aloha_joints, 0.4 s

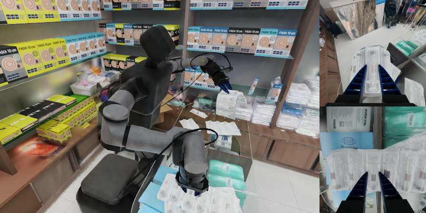R joints -39 -90 40 -95 79 -74 16, 341 -383 42, 1 21 -98, 100 -2 0, 29. L joints -2 81 21 -119 -87 -55 -81, 446 287 236, 68 -45 -59, -55 -83 0, 32. Camera 378 -844 693, -31 82 -48, 94 35 0
[-0.036, 1.409, 0.367, -2.079, -1.518, -0.954, -1.421, 0.31, -0.678, -1.565, 0.692, -1.664, 1.382, -1.289, 0.272, 0.29]

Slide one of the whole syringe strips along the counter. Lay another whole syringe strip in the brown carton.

[0.141, 1.321, 0.575, -2.079, -1.559, -1.005, -1.417, 0.00, -0.678, -1.565, 0.692, -1.664, 1.382, -1.289, 0.272, 0.00]
